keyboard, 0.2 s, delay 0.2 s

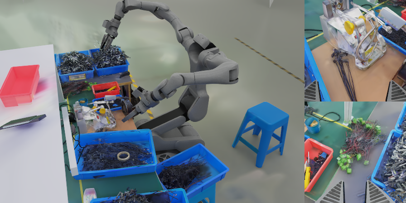R -374 828 1938, -45 84 -31, -69 -11 71, 35. L -138 952 1257, -63 72 29, 40 -2 92, 112. Camera 1112, 0 56 83, 100 0 0

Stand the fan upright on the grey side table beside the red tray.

R> d3 r17 w21 i1 q1 j1 L> d1 f1 w13 e4 j1 z8
